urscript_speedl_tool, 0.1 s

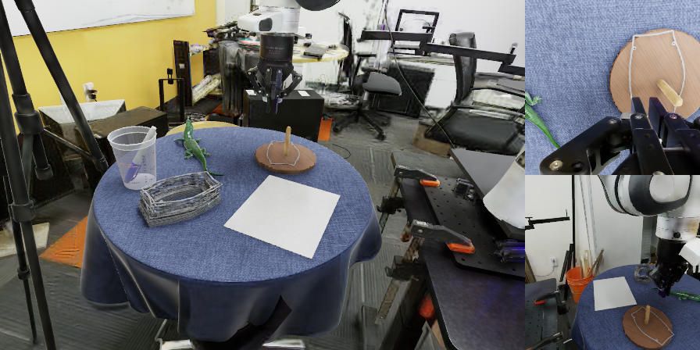R 38 246 731, 0 100 0, 99 0 -17, 13. Camera 378, 3 52 86, 100 -6 0

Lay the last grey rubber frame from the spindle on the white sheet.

speedl(in_tool([0.020, -0.003, 0.064, 0.00, 0.00, 0.00]), a=5)
rq_move(216)
